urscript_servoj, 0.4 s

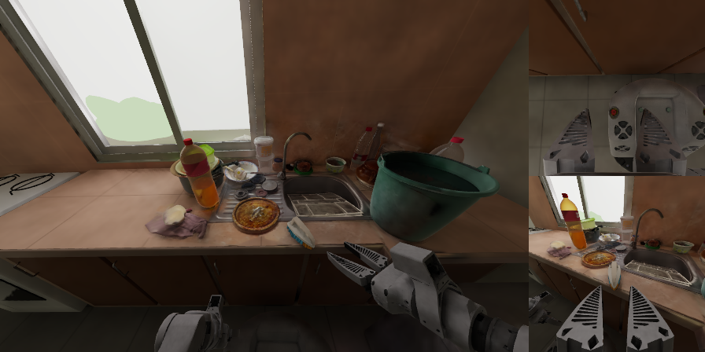R joints -129 -3 31 -173 15 -30 33, 296 -177 124, 77 40 -50, 46 -89 0, 61. L joints 88 0 0 -123 0 75 1, 198 228 -304, 17 0 -98, 0 -100 0, 119. Base. Camera 50 28 556, 84 4 -55, 2 -100 -3
servoj([-2.2592, -0.0504, 0.5436, -3.0111, 0.2673, -0.5231, 0.5757]) # right
rq_move(126) # right
servoj([1.5353, -0.0030, 0.0039, -2.1461, -0.0044, 1.3079, 0.0139]) # left
rq_move(3) # left
set_base([0.000, 0.000, 0.0000])

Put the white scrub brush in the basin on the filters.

rq_move(125) # right
set_base([0.019, 0.008, -0.0031])
